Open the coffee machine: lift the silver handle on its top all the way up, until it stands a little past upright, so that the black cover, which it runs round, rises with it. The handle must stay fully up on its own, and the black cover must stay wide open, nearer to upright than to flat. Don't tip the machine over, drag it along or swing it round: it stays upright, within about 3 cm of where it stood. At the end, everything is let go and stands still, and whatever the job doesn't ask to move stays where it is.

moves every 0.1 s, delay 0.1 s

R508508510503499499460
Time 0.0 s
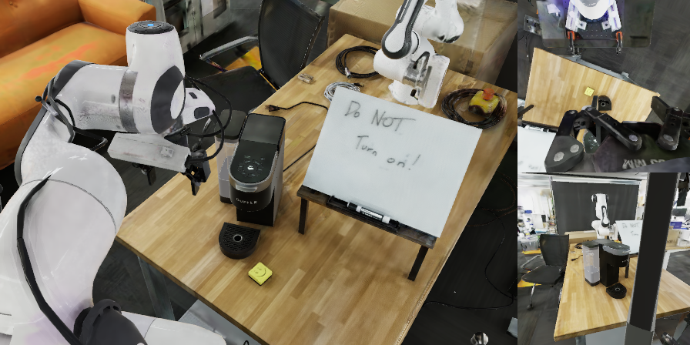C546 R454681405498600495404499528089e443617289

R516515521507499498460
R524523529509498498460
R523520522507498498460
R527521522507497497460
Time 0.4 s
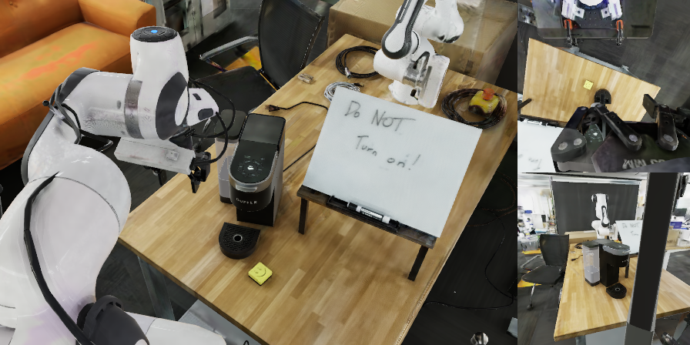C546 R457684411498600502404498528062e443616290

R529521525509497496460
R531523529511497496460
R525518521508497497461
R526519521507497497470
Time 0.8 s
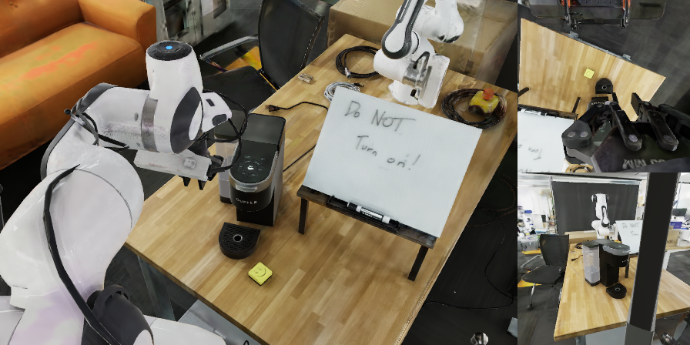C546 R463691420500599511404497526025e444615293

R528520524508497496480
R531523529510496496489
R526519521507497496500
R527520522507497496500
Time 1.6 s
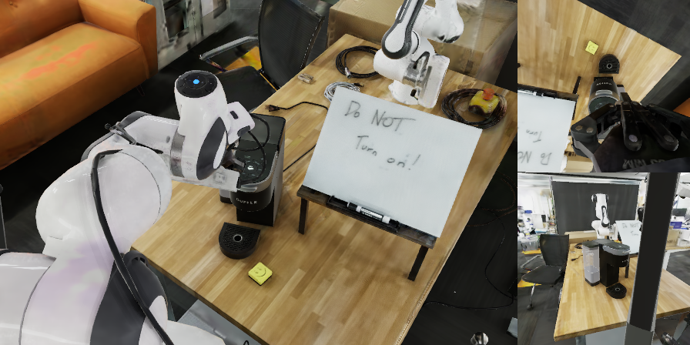C546 R476702435504595530403497523000e447611303

R520514517505497497500
R519512516505497497500
R517511513505497497500
R515509511504498497500
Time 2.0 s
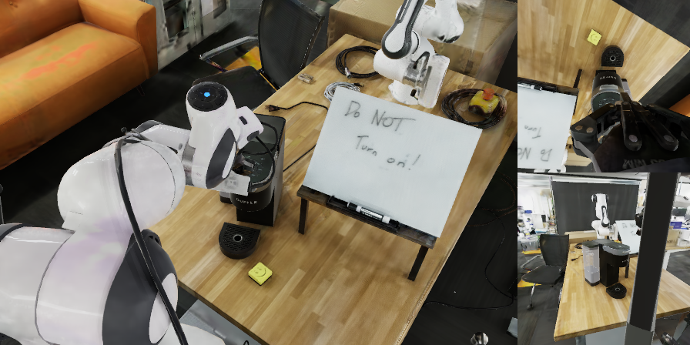C546 R481707441506593536402498521000e449610309

R512508508503498498500
R511506507503498498500
R510505506503498498500
R510505506502498498500
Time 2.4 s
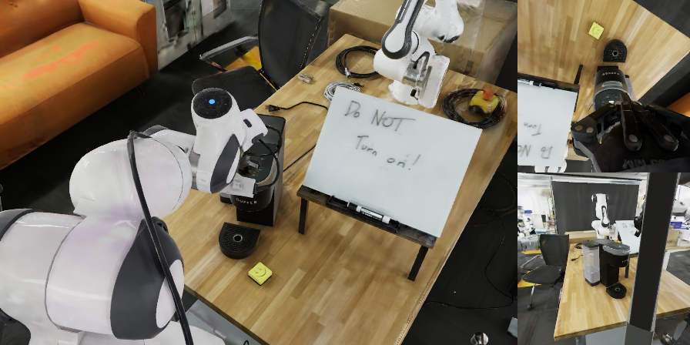C546 R483709443507592539402498521000e450609313

R509505506502498499500
R508504504
R506502503
R504501502
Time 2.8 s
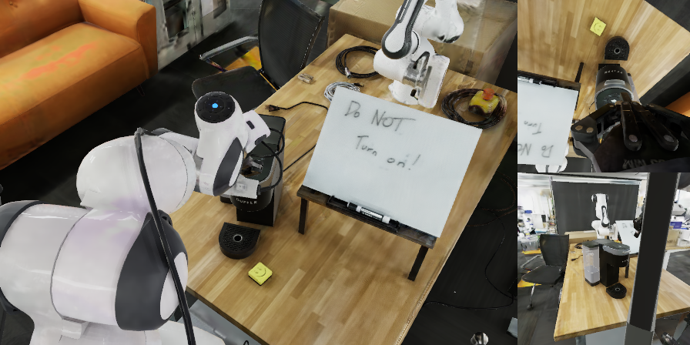C546 R485711445507591540402499520000e451609315

R502499501
R502499501
R502499501
R502499501
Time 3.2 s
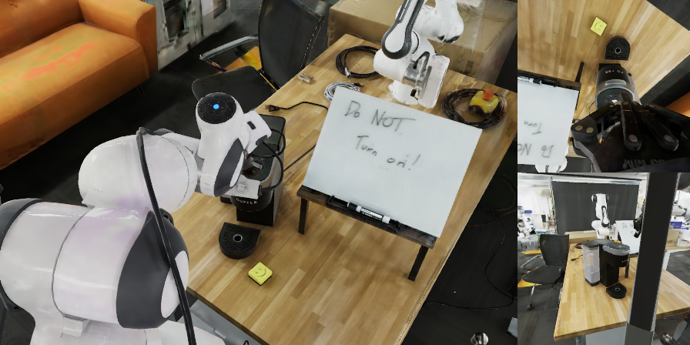C546 R485711445507591540402499520000e451609315

hold
hold
R498500501
hold
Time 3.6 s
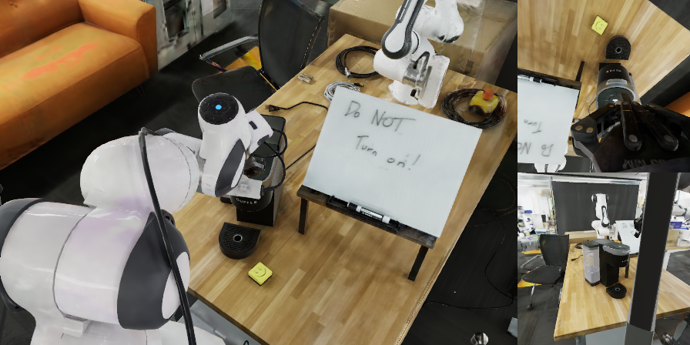C546 R486711445507591541402499519000e451609315

hold
hold
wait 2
R501515501
R501530502
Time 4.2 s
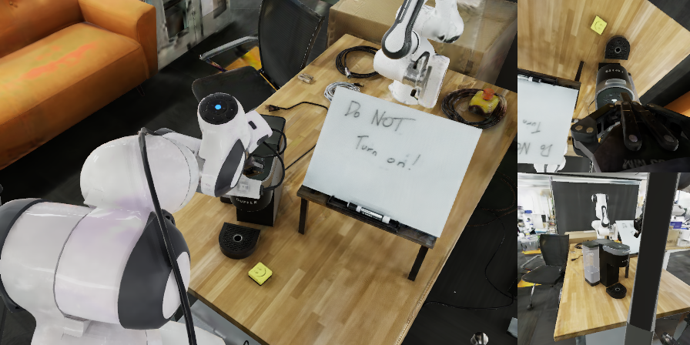C546 R485711445507591541402499519000e452608316

R501539502500501500500
R501547502
R501549502499502500500
R501545502
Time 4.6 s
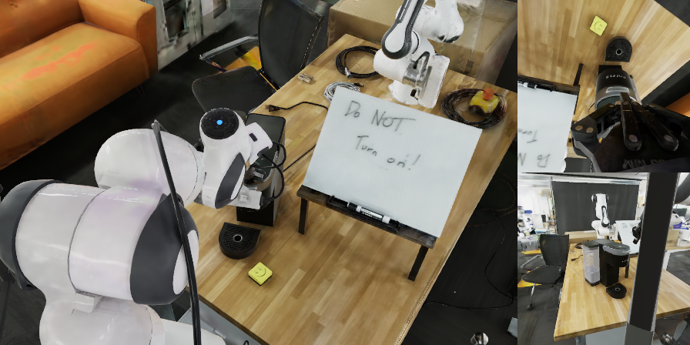C546 R486721446507591541402499520000e453608323

R501545504
R501546506
R501541508
R502536510
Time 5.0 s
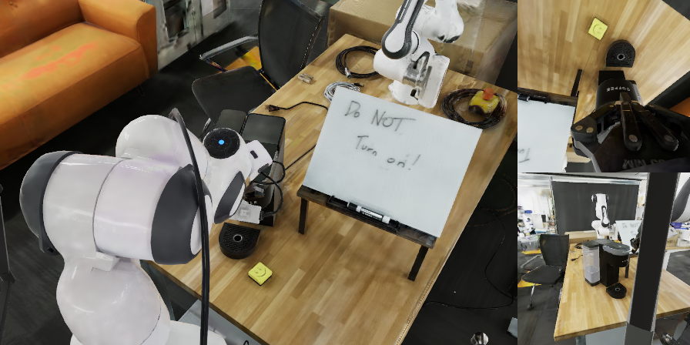C546 R486734447508591541402499521000e456608335

R502524513
R503514517
R503503517
R503496515
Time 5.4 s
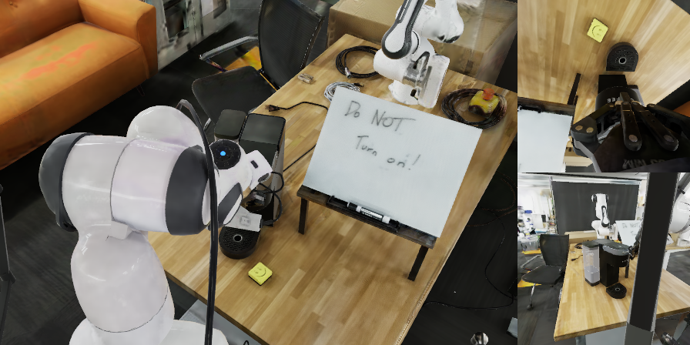C546 R487743449508591540402499521000e457610345

R502486510
R500479506
R499470503
R497462500
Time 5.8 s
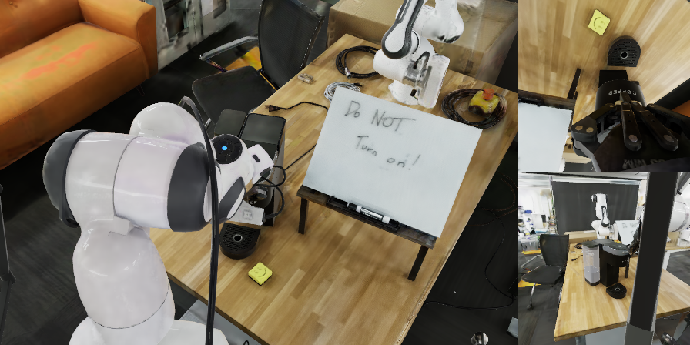C546 R488740453508591541402500520000e458610344

R499449502
R501440506
R504433514
R506431520
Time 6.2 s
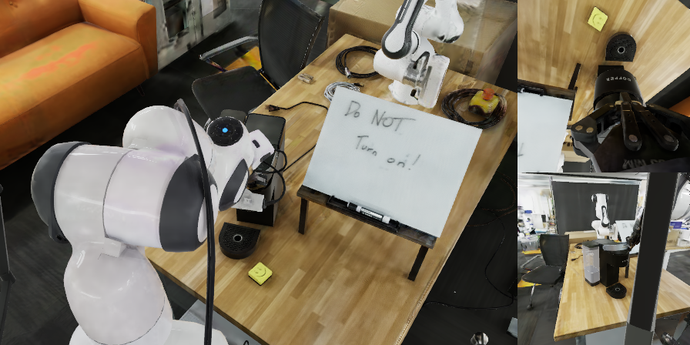C546 R487729454507591541402499520000e457609337

R509434532
R511439540
R509460530498502499500
R506480518497502499500
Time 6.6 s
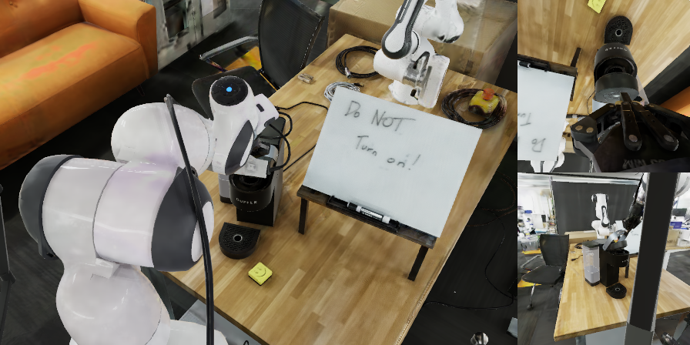C546 R489709463506590543402498519000e456608332

R504496507497503499500
R503503501496503499500
R503503500497502499500
R503501499497502498500
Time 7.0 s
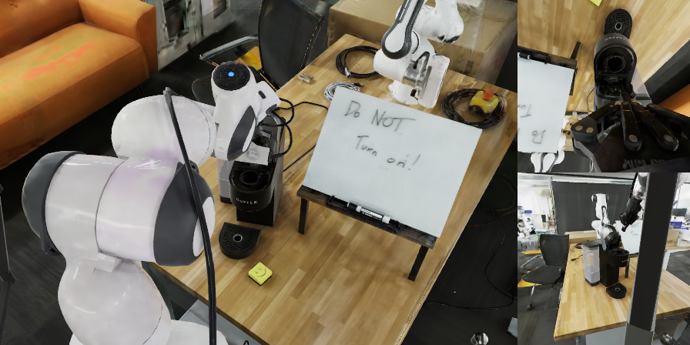C546 R490707466506590542402498520000e457608333

R502499500498502499500
hold
hold
hold
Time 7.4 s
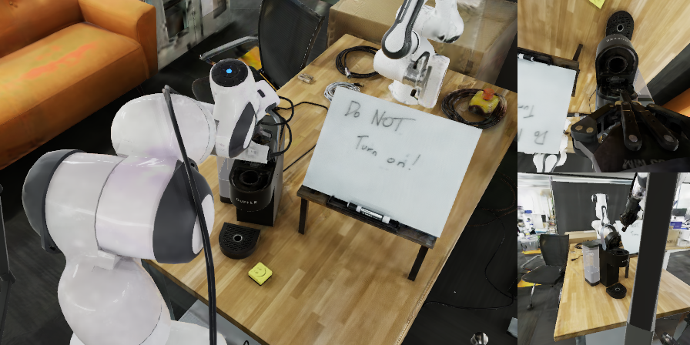C546 R490706467508591541402499521000e456608334

hold
hold
hold
R498488489500500500540
R495476479500500500540
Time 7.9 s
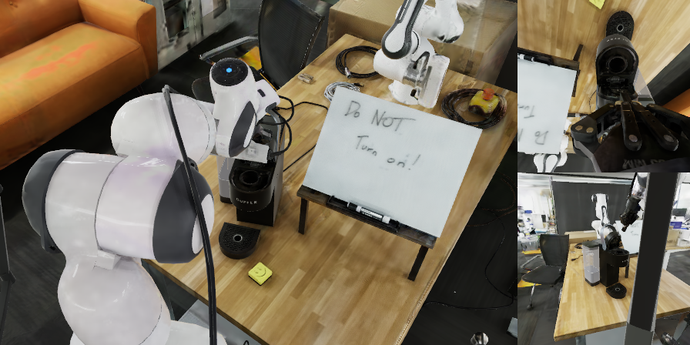C546 R490706466508591541402499521002e456608333

R493463467500500500540
R490453458501500500540
R489454456501500500540
R489461456502499500540
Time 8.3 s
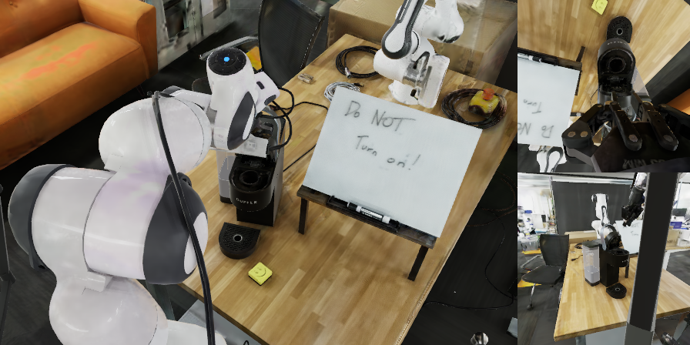C546 R490697461508592539402499522034e455608326

R491477466501499500540
R493491477501499500540
R495501486501500500533
R496505491501500500524
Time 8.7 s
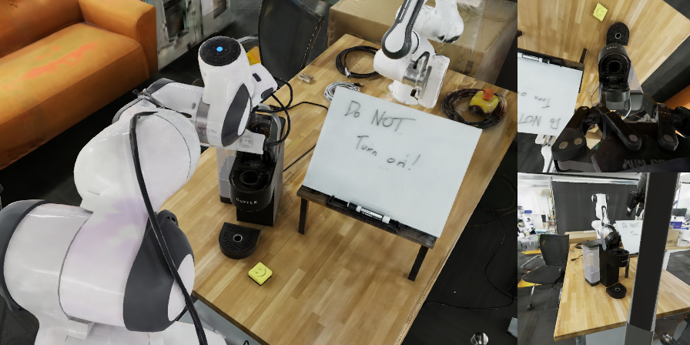C546 R488688453508591540402499521073e452609314

R497506493500500500515
R497504494501500500507
R498502495
R498499497
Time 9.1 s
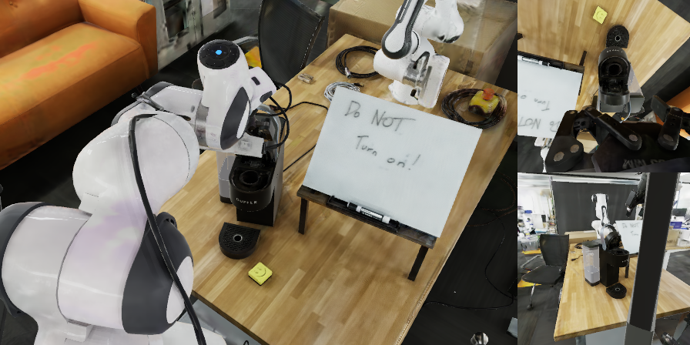C546 R487690452508592539402499521089e452609314

R499498498
hold
hold
hold
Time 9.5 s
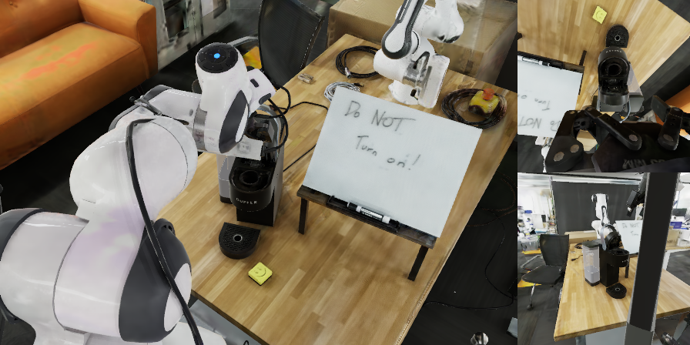C546 R487689451508591541402499521089e452609312

hold
R500501502
hold
hold
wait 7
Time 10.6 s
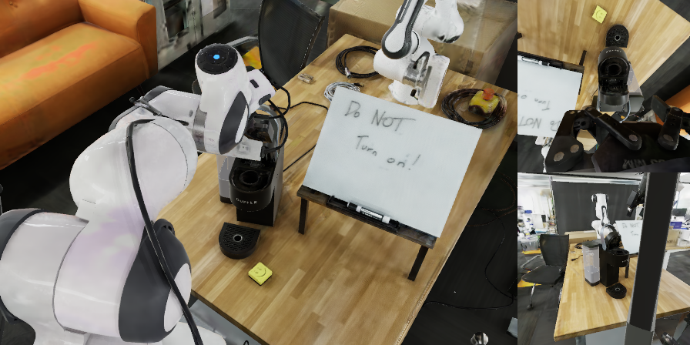C546 R487690451508591541402499522089e452609312

hold
hold
hold
hold
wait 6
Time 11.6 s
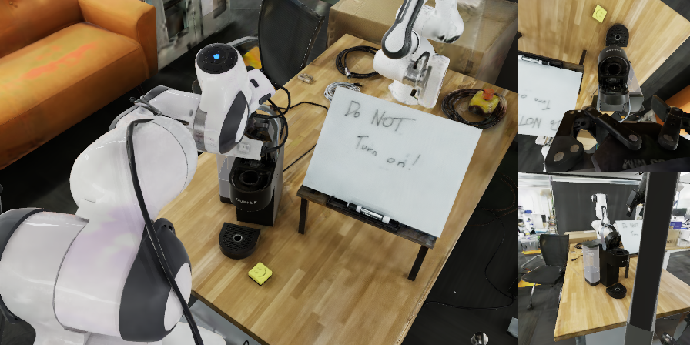C546 R487689452508591541402499522089e452609312

hold
hold
hold
hold
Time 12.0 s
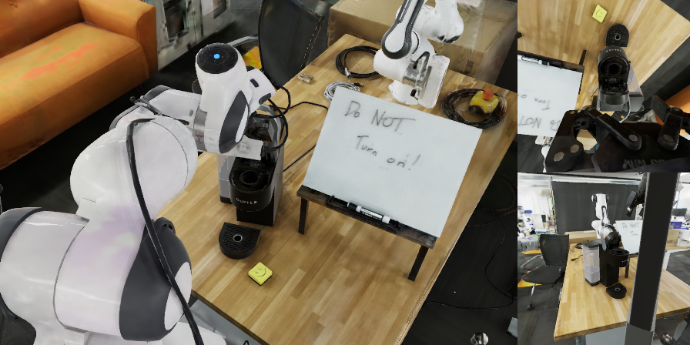C546 R487689452508591541402499522089e452609312

done
